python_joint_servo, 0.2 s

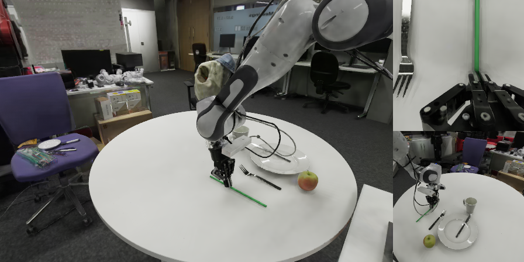R joints 6 42 -5 -105 4 127 -2, 540 15 14, -35 -1 -94, -1 100 0, 7. Camera 174 563 555, 63 -65 -43, -72 -69 -2
arm.servo_j([0.106, 0.730, -0.086, -1.835, 0.075, 2.220, -0.037])
arm.gripper.move(0.007)

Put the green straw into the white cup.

arm.servo_j([0.106, 0.698, -0.088, -1.848, 0.071, 2.200, -0.035])
arm.gripper.move(0.000)
